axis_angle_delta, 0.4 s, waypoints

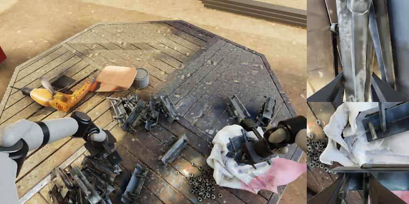R 376 -349 120, 12 29 -95, 31 -92 -24, 31. L 447 159 36, -5 2 -100, -64 77 5, 32. Camera 6 -22 879, 64 -2 -77, -3 -100 0

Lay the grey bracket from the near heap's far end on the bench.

right position: 1.1 3.0 5.3; rotation: 0.96 -0.27 0.12 11.2; gripper: 0.0
left position: 0.4 0.0 0.3; rotation: -0.73 -0.68 0.04 9.1; gripper: 0.0
